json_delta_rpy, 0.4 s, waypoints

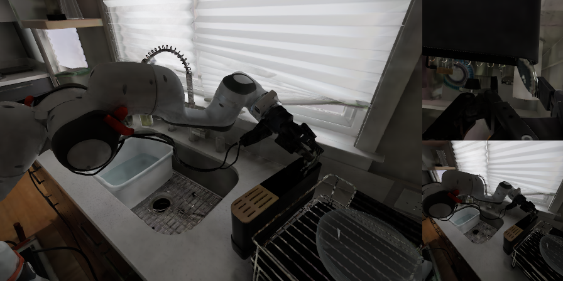R 687 -465 221, -17 -90 -40, 98 -15 -8, 45. Camera 156 -567 560, 63 57 -52, 66 -75 -2

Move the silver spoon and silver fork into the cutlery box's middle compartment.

{"arm": {"position": {"x": -35.0, "y": 9.3, "z": -10.3}, "rotation": {"roll": 1.5, "pitch": 3.1, "yaw": -1.7}, "grip": 0.52}}
